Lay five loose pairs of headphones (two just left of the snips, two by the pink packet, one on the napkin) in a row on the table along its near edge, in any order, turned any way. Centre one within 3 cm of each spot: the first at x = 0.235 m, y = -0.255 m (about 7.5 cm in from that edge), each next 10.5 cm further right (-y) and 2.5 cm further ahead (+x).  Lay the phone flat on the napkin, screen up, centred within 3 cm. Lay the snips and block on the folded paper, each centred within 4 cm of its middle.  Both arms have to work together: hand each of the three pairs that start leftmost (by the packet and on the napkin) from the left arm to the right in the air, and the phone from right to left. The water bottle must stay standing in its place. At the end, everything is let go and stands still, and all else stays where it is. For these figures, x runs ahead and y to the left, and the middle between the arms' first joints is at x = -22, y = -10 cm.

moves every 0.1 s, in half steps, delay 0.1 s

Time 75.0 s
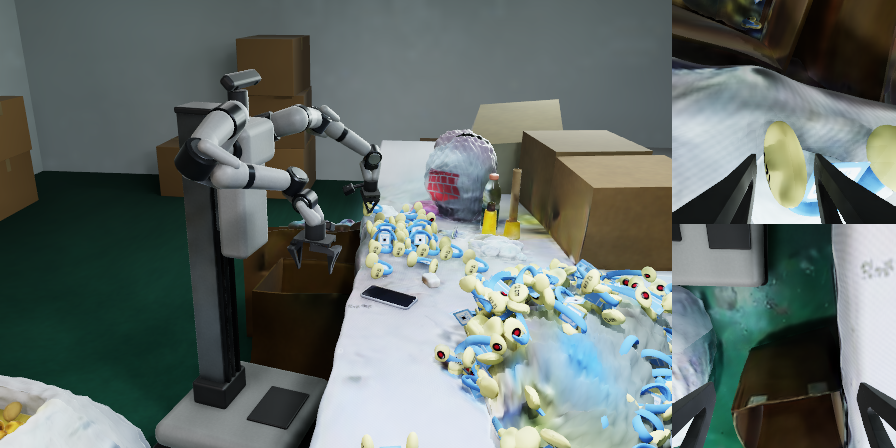C520 R485673633498600503594503466089e418585596 L534698835497597522487478597036e484598792

hold
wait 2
L500502500500500500495
L500500500500500500495
L502500499500500500490
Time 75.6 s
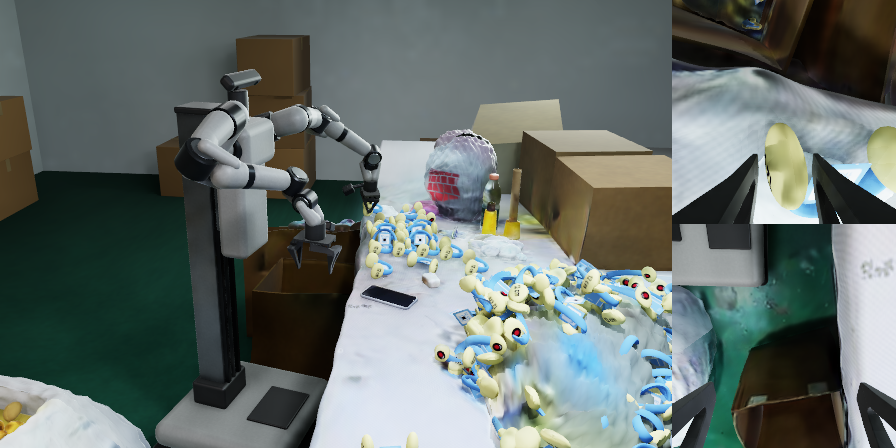C520 R485673633498600503594503466089e418585596 L533699835497597522487478597032e483598792

L502500499500500500490
L502500499500500500490
L502500499500500500490
L503498501500500500491
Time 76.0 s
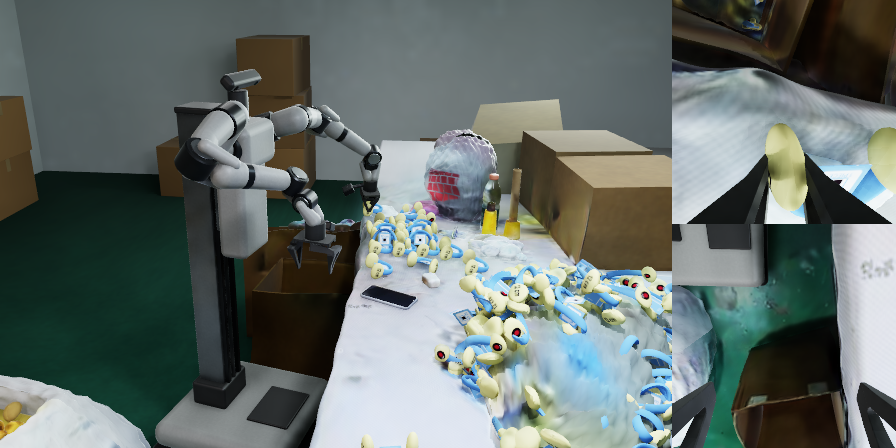C520 R485673633498600503594503466089e418585596 L533699835497597522487478597017e483598792

L501498502500500500493
L501498504500500500493
L501498502500500500494
L502500499499500498495
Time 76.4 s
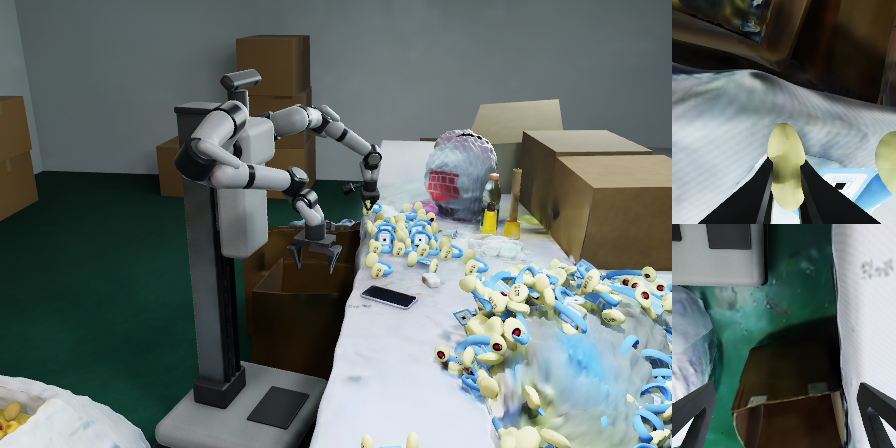C520 R485673633498600503594503466089e418585596 L533698835496597523488477597013e483598792

L502502499499500498505
L502474499
L502448499
L508414486
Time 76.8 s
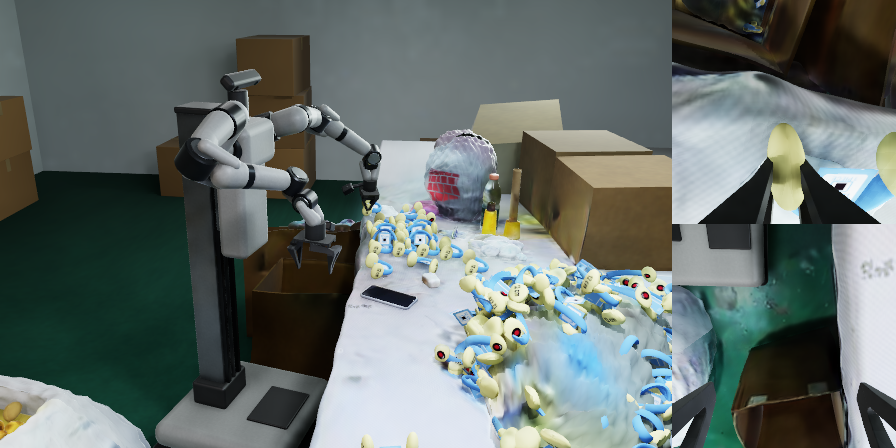C520 R485673633498600503594503466089e418585596 L532697834495598521487478597013e483596792

L521390475
L525382465
L520386463
L514408469
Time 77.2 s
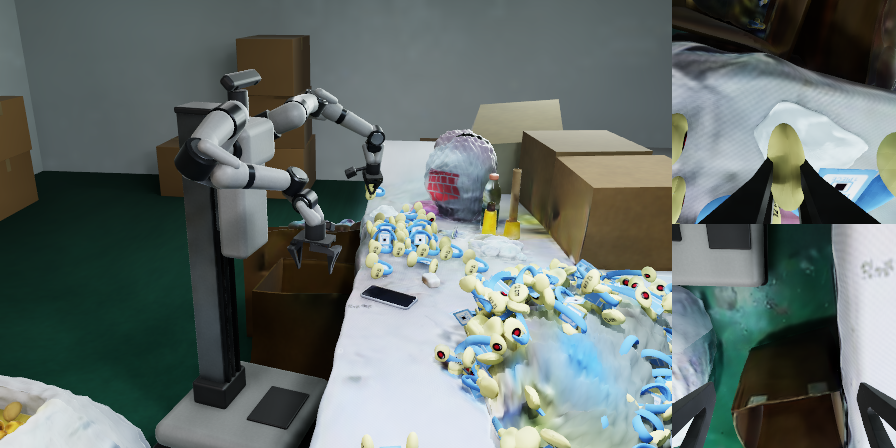C520 R485673633498600503594503466089e418585596 L536677829496598522487478597013e480583793

L512428474
L505464485
L502488493
hold
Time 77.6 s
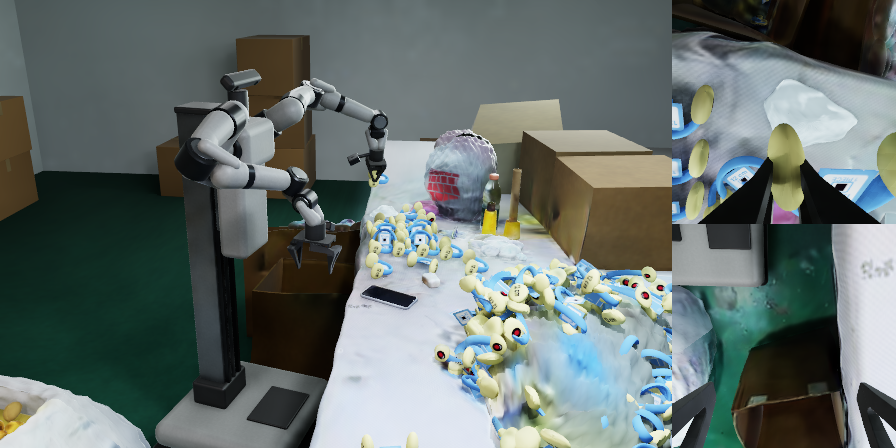C520 R485673633498600503594503466089e418585596 L538665825497598522487478597013e477576793

L499500496
L500500496
hold
hold
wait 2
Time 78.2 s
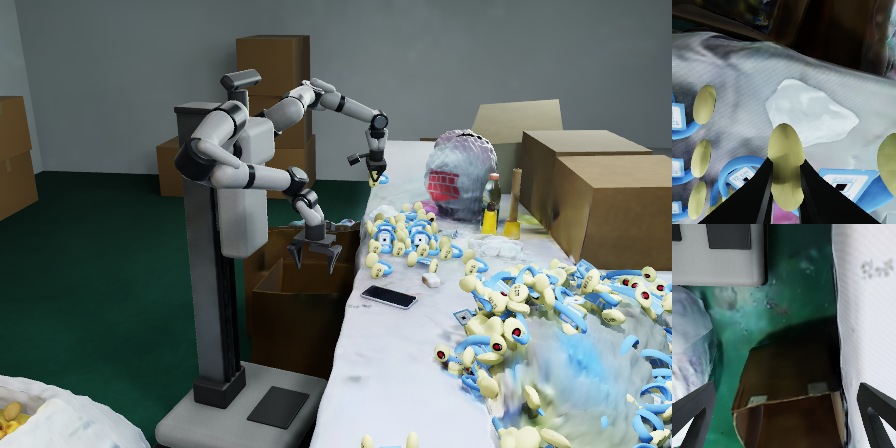C520 R485673633498600503594503466089e418585596 L538665824497598522487478597013e477576793

hold
L506502493e502502499
L524508478495500493500e506506498
L553518453489500483500e509512497
L584528426486498473500e518520496
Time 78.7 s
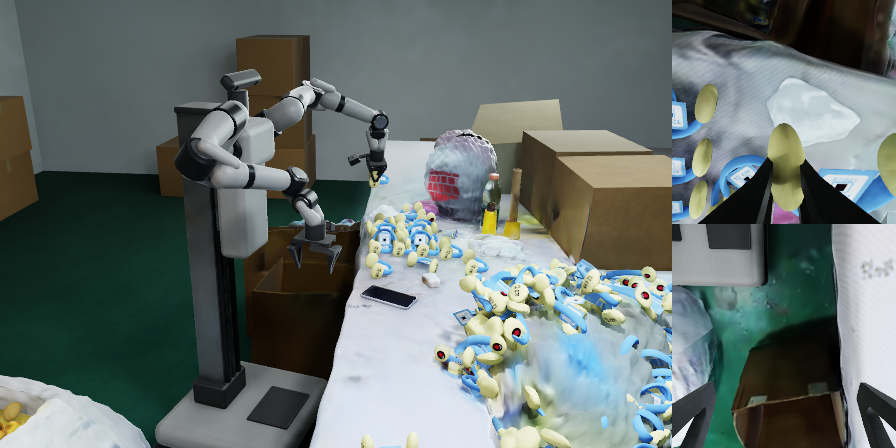C520 R485673633498600503594503466089e418585596 L540666822499598521487479597013e478576793

L602530407483496470500e523528492
L616526387479492465500e527532488
L629516365475486462500e532534484
L634504354473480463500e537534478
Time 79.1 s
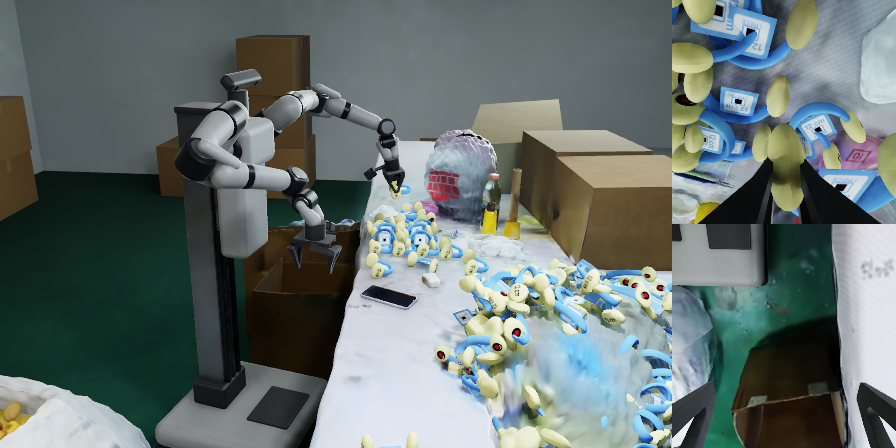C520 R485673633498600503594503466089e418585596 L561671802521597508480496598013e482581791

L633492342468474465500e542534469
L625482336465468470500e546532462
L613472339466462478500e547528455
L599464335466458489500e549524448
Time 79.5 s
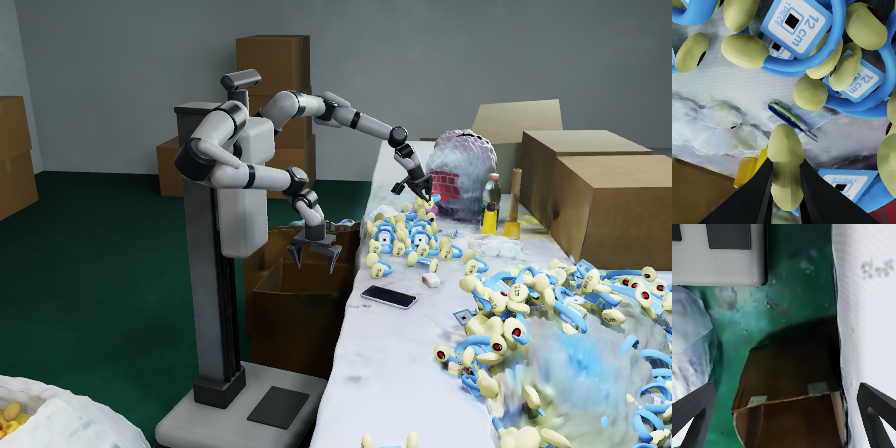C520 R485673633498600503594503466089e418585596 L587669769542590494463523590013e490587785

L576464331464456501500e551520441
L550470330466456511500e547514436
L522476330467460521500e543508433
L497478331469466531500e540504430
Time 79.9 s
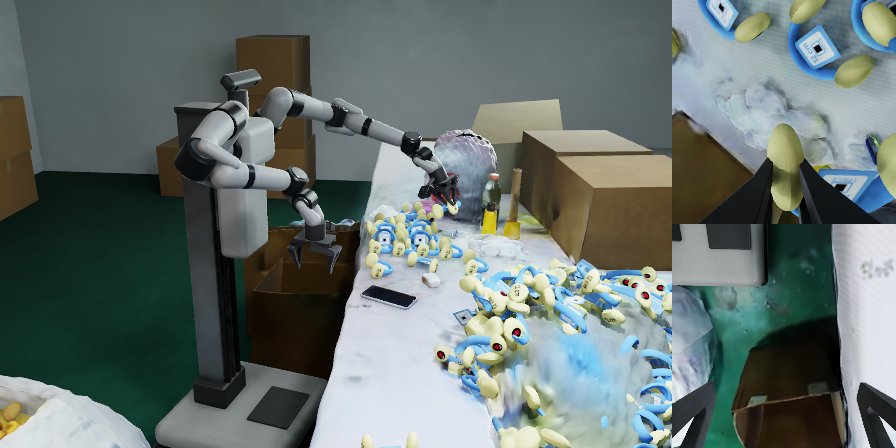C520 R485673633498600503594503466089e418585596 L599662734543589485437541566013e499591774

L474480337473470538500e535498427
L454482342477474543500e530492427
L435484349481480546500e525490429
L426482363485484546500e520490433
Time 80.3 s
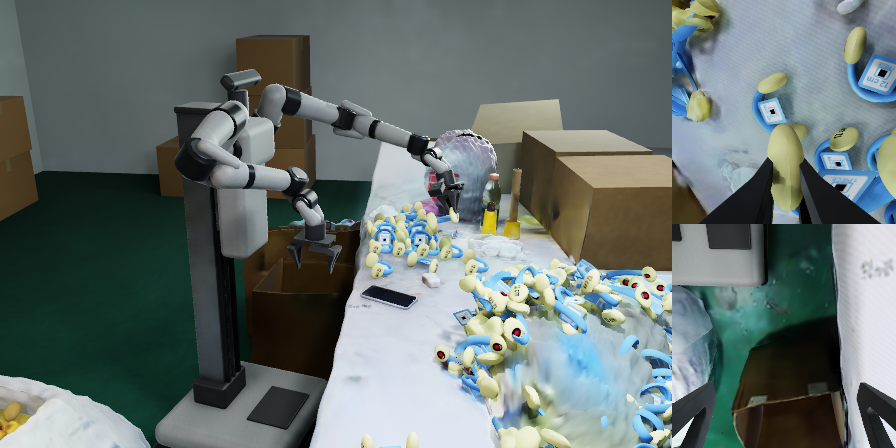C520 R485673633498600503594503466089e418585596 L592658700521594474416531544013e506591760

L424480381490488542500e516488439
L427482401493492539500e510488447
L435486424497494531500e507490457
L451492450498496524500e505492468
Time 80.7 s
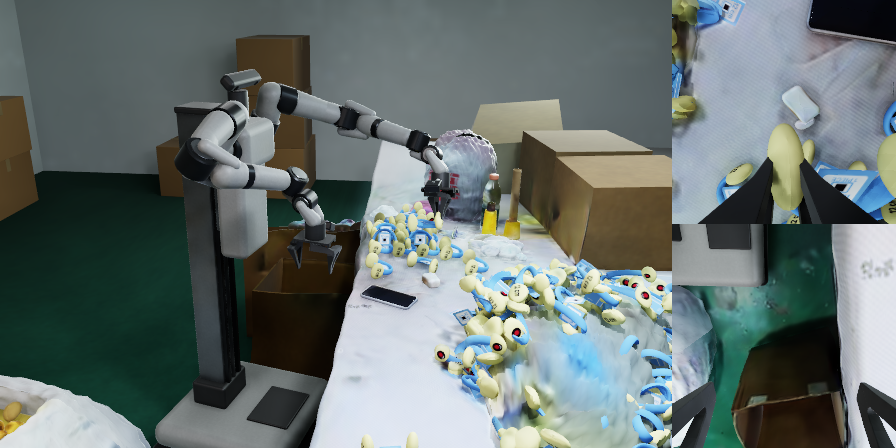C520 R485673633498600503594503466089e418585596 L575653676494594467408508537013e509589750

L471496474501496515500e501494480
L493502494502496506500e500498489
L504506505
L505506507
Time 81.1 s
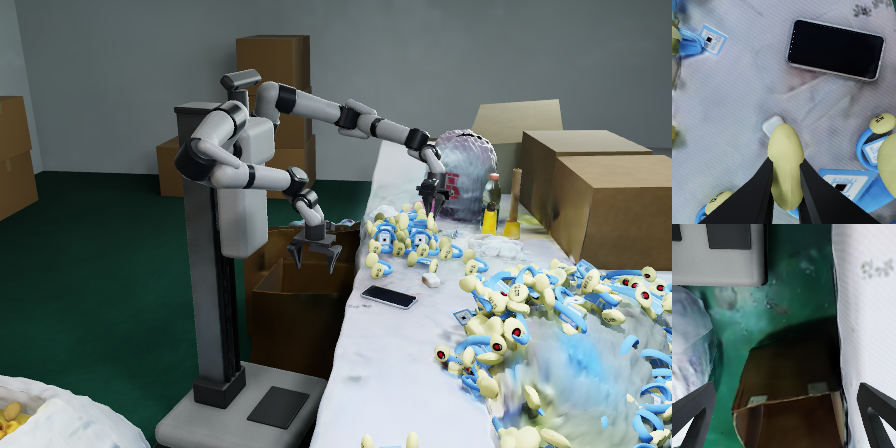C520 R485673633498600503594503466089e418585596 L570652670487593466407500537013e509588746

L505506507
L505506507
L505506507
L504506505
L503504501
hold
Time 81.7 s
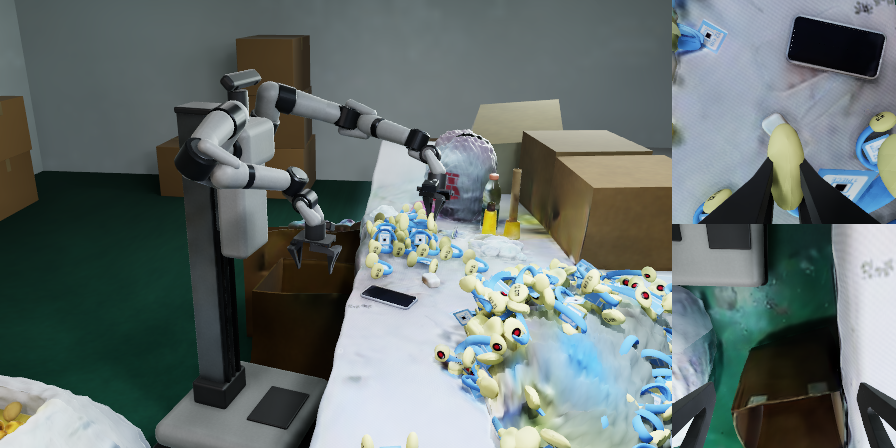C520 R485673633498600503594503466089e418585596 L570652671487593466407500536013e509588746

hold
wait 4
R514500508503500497500e506504500
R550500532512496487500e523518498
R602496569526494471500e544538499
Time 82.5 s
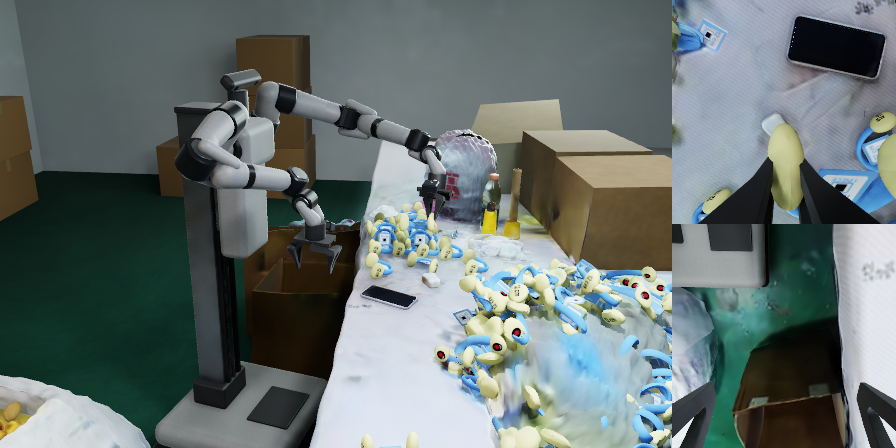C520 R486673634499600505594502466089e420587596 L570653671487593466407500536013e509588746

R643482605539496460500e563554502
R661462630549502454500e573566507
R675432638558508449500e576570515
R667408628561514452500e572566520
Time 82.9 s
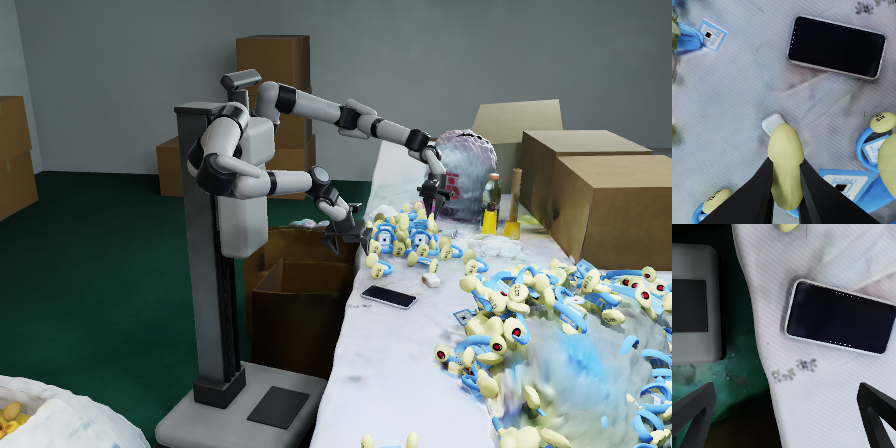C520 R516667653528591531592484464089e431596597 L570653671487593466407500536013e509588746

R643400603557520459500e562560524
R611408574548520469500e549548522
R565442544532514482500e530530517
R526480518514506493500e511514507
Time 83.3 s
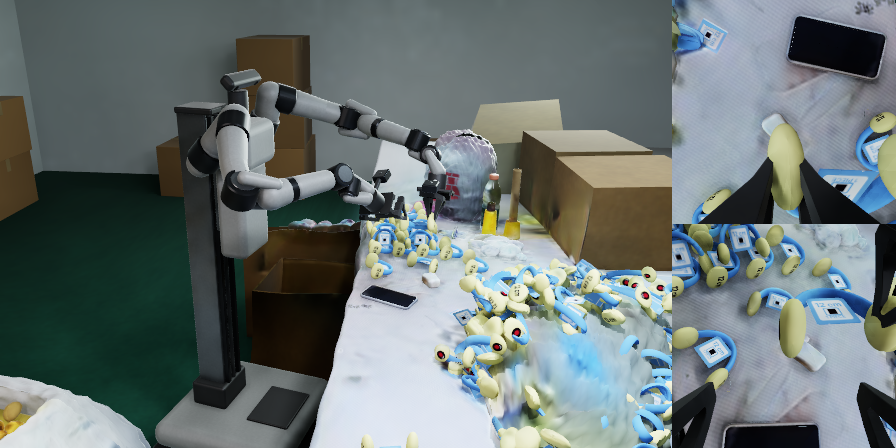C520 R543648672555564554580477445089e442606601 L570653671487593466407500536013e509588746

R506498504
hold
hold
hold
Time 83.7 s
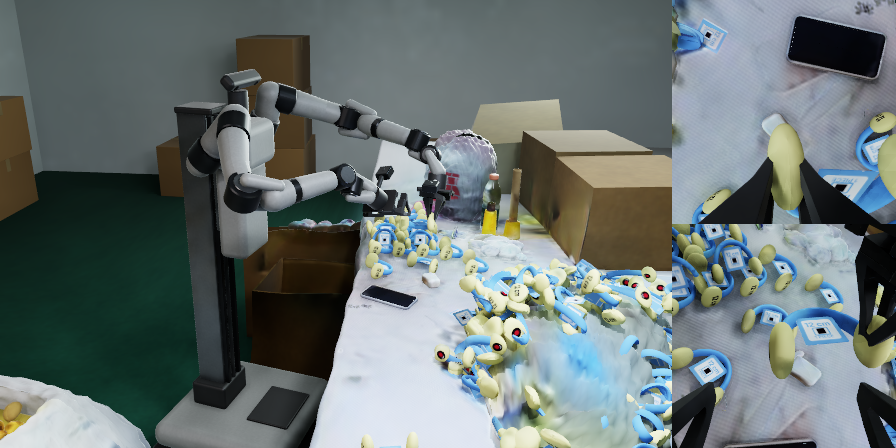C520 R545647673557561556579477444089e444607601 L570653671487593466407500536013e509588746

R504504505501500502495
R507510508501500502495
R507512514501498502490
R507512514501498502490
R507518514500500504490
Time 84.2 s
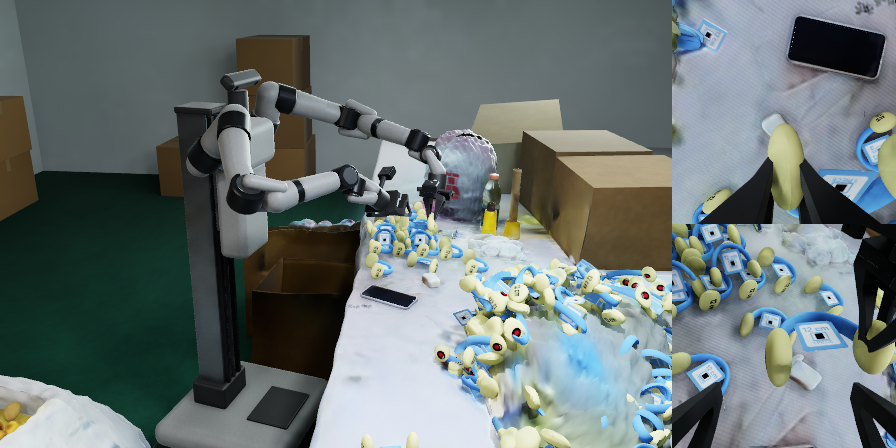C520 R547647674557560556579478443078e446608603 L570653671487593466407500536013e509588746

R506520517500498504490
R509520518499498503490
R511520517499498503490
R510520520501498502490
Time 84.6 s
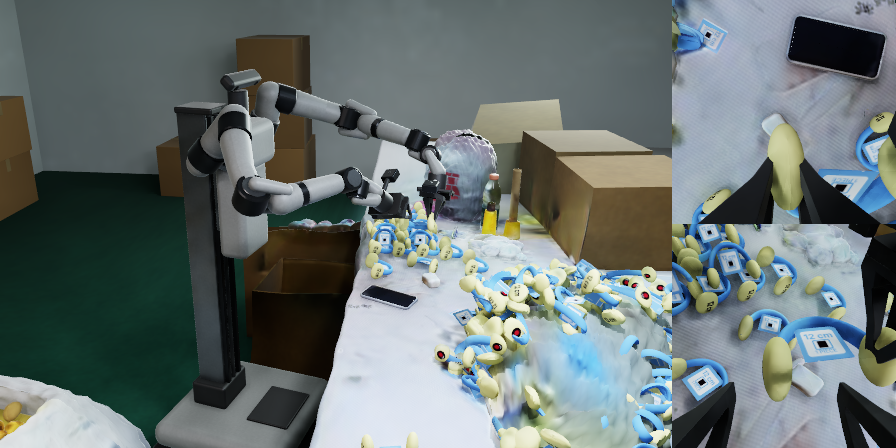C520 R549650676557561556579479443062e448610605 L570653671487593466407500536013e509588746

R507520519501498502490
R504518516499498503490
R505514513499498503492
R504510511
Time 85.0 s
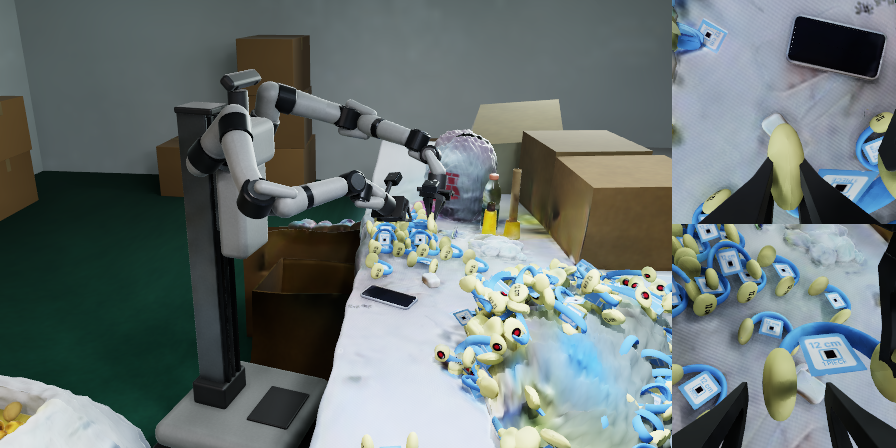C520 R551653679556561556580479443046e451613607 L570653671487593466407500536013e509588746

R502510510
R502512510
R502512510
R499510509
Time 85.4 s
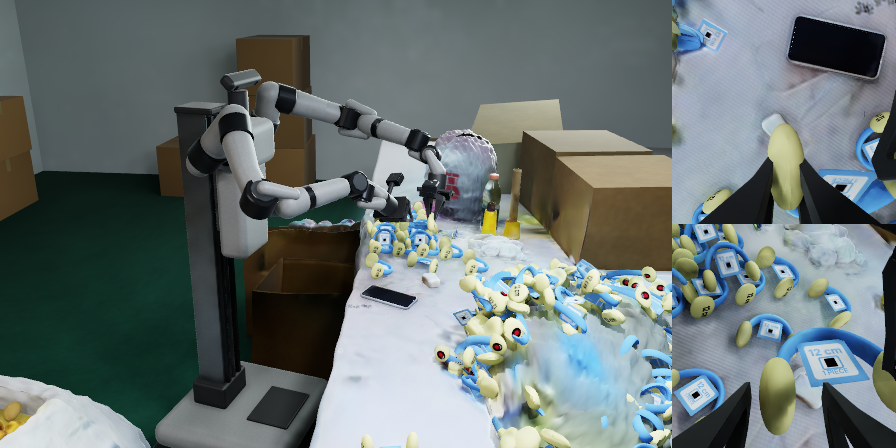C520 R553654680556561556580479443044e452613608 L570653671487593466407500536013e509588746

R499508509500498500495
R498508507500500500495
R497508503499500503490
R498504505499498503490
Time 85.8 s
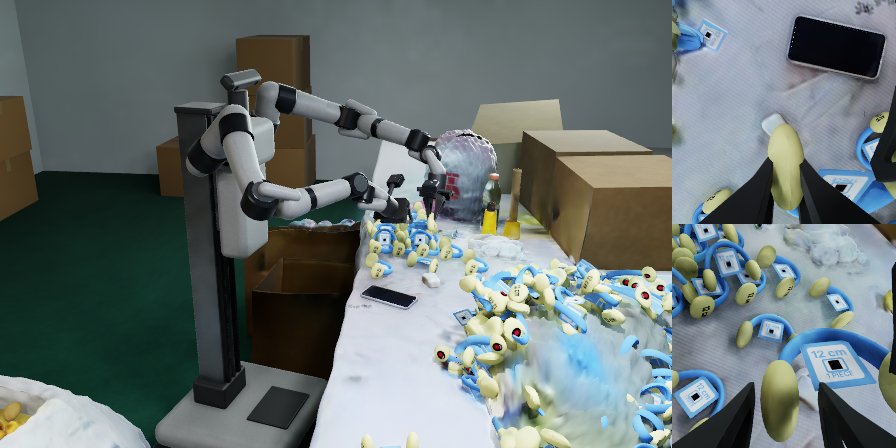C520 R553655681556561556580479443038e453614609 L570653671487593466407500536013e509588746

R500502504500498500490
R498504501500500500490
R498502501498500501490
R498500501498500501490
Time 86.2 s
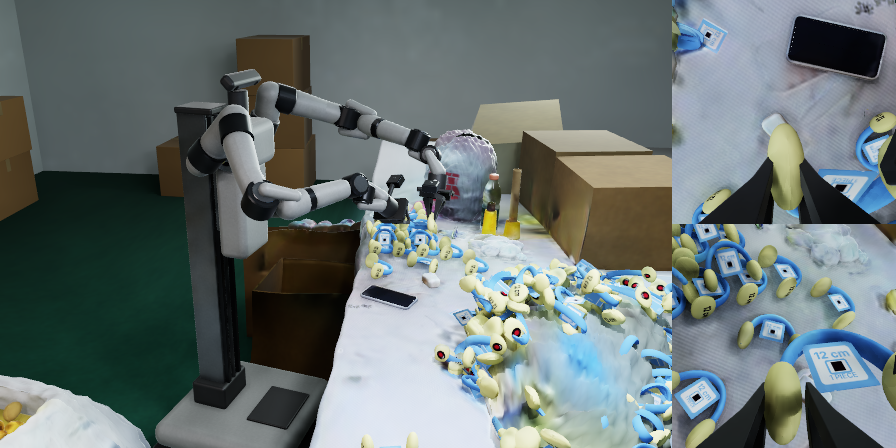C520 R553656681556561556580480443021e453614609 L570653671487593466407499536013e509588746

R500500500500500500490
R500502500500500500492
R502498499500500500493
R502498499500500500495
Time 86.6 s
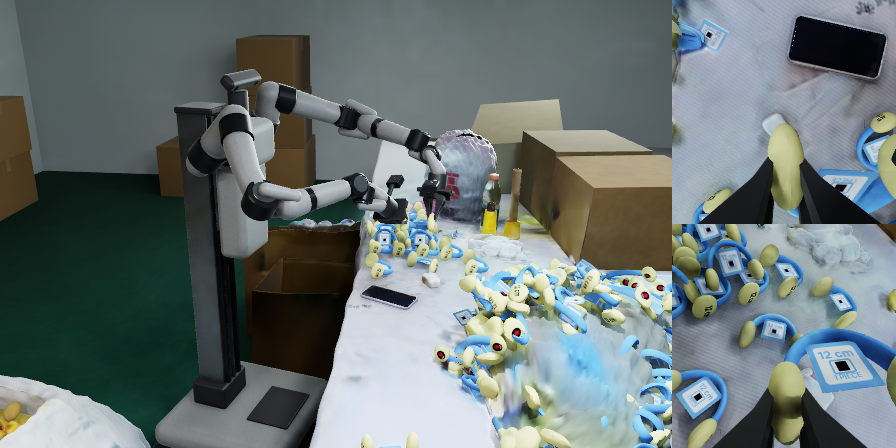C520 R552656682555561556580480443013e453615609 L570652671487593466406500535013e509588746

R500500500500500500495
R500500500500500500505
hold
hold
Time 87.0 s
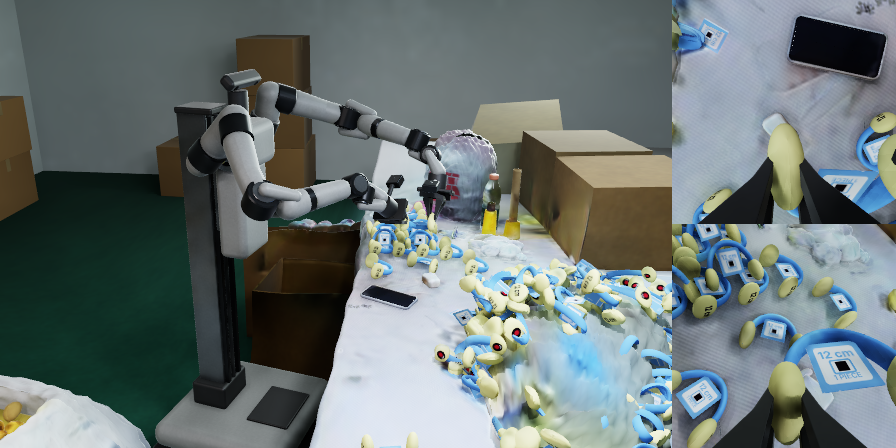C520 R552656682555561556580480443013e453615609 L570652671487593466406500535013e509588746

hold
L500500500500500500532
L498500501500500500532
L500500500500500500521
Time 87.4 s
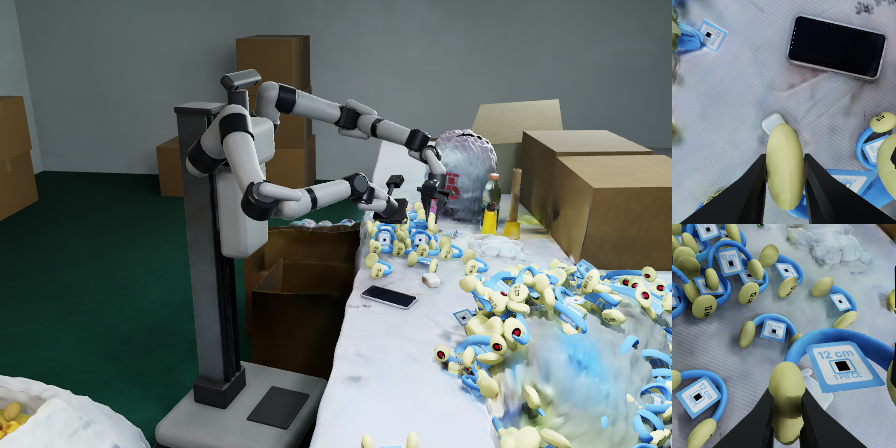C520 R553656681555561556580480443013e453615609 L570652671487593466407500536032e509588746

hold
hold
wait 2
L503480508
L505462513
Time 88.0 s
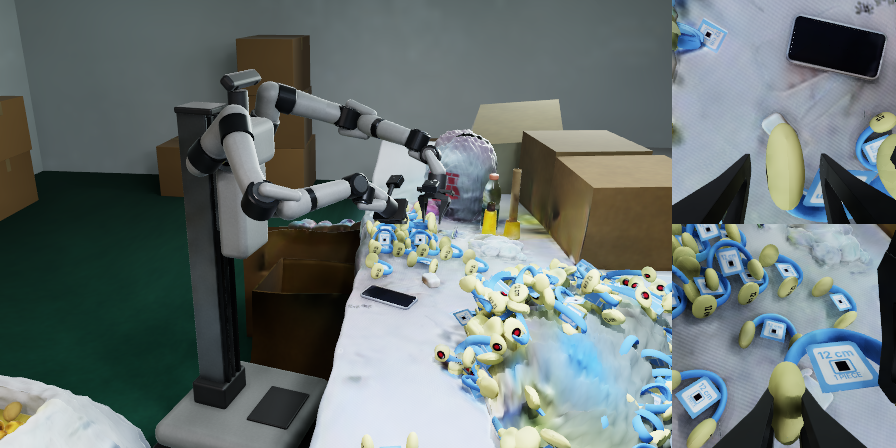C520 R553656681555561556580480443013e453615609 L570652671486593466407499536043e509587746

L510436520
L513422529
L513428523497500499521
L510440515497500497521
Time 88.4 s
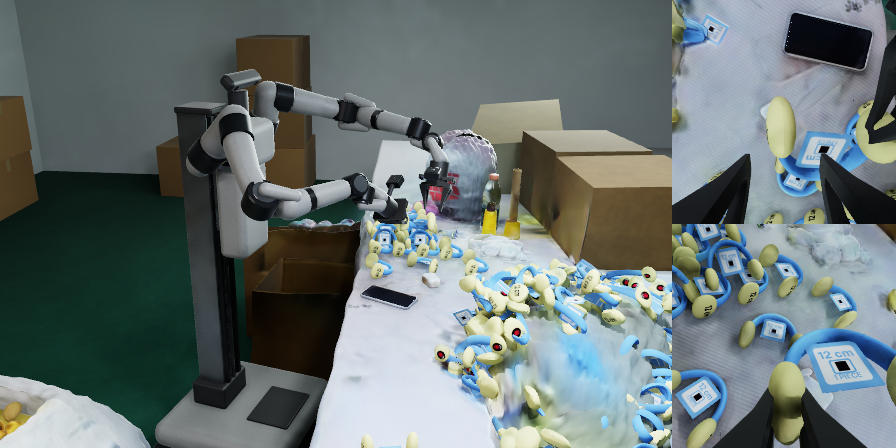C520 R553656681555561556580480443013e453615609 L572642676486593467406498535048e508583748

L502470506497502499511
L501488502
L499494496
L498496494
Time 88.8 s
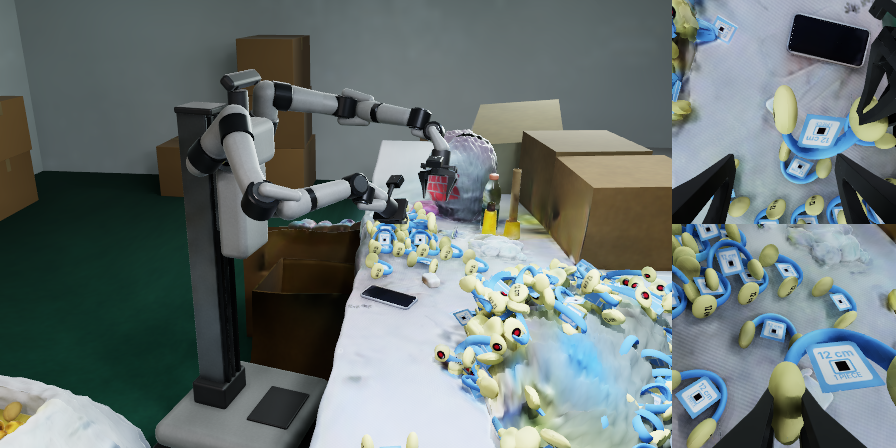C520 R553656681555561556580480443013e453615609 L573636677487593467406499535063e507580749

L498496494
L498496494
L499496496
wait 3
R503510484503502501500e494500496
R507536438510512509500e480502486
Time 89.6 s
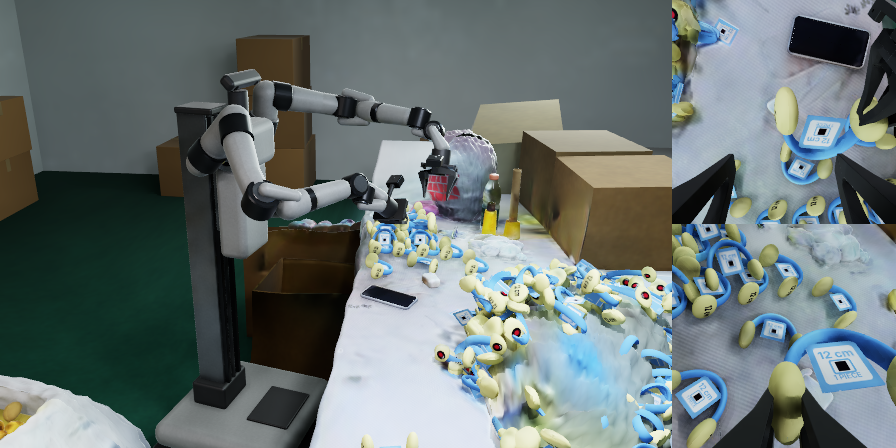C520 R553656681555561556580480443013e452615608 L573636677487593466406500535063e507580749

R510570372517528517500e461504474
R506606291523544521500e439504463
R485622228527558520500e423500458
R454616176525570516500e413492455
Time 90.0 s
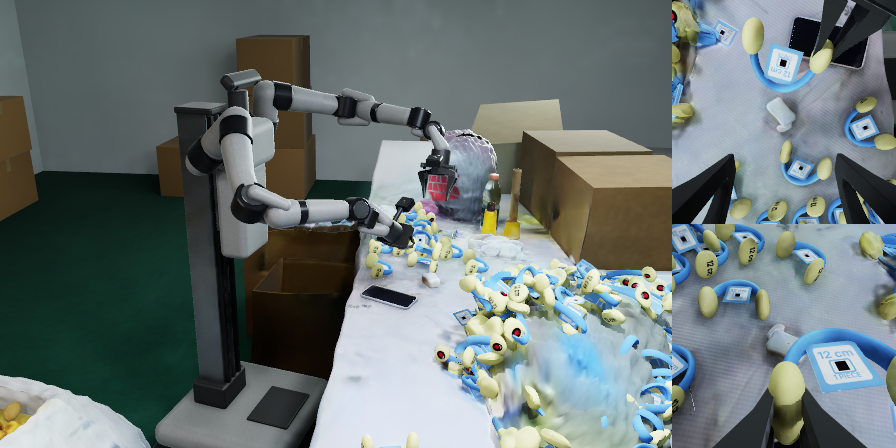C520 R555669653561559553567497426013e445615604 L573636677487593466406500535063e507580749

R459570291512544508500e445492473
R437552272507546502500e445488478
R410528218511560490500e436484477
R418526255501550497500e448482481
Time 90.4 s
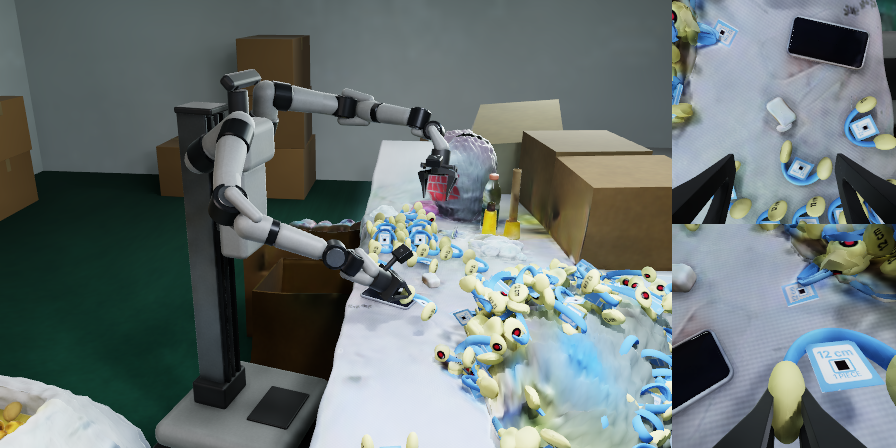C520 R547682604576554535535510407013e433614598 L573636677487593466406500535063e507580749

R376520245492552501500e444476482
R372474259492552484500e448478487
R392478306488540492500e462480489
R373468313482536498500e462472491
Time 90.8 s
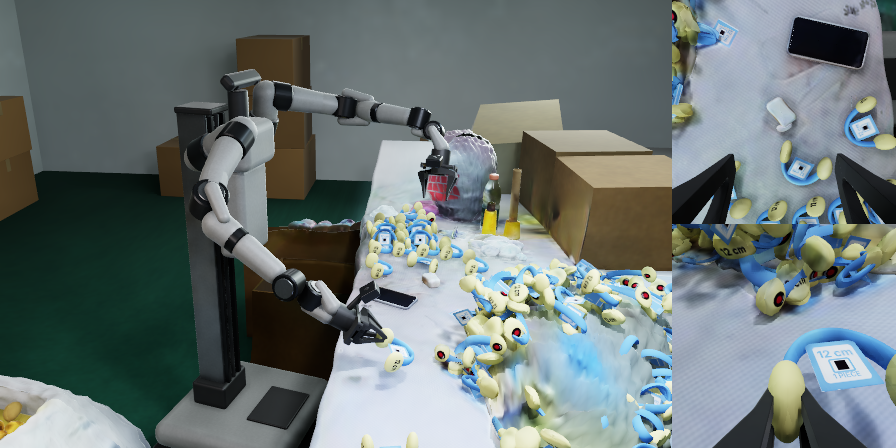C520 R523683551586552501497505400013e423610595 L573636677487593466406500535063e507580749

R405450360486528486500e473482495
R412456377486526490500e477484496
R443480432492514501500e484488497
R494492489
